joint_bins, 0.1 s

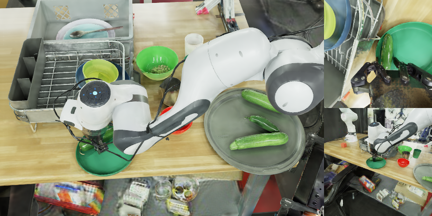R joints 10 71 17 -57 -42 136 -22, 797 235 27, 30 -16 -94, -83 43 -34, 58. Camera 285 673 941, 33 -56 -76, -86 -51 0

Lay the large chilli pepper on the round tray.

128 128 128 128 128 128 128 156
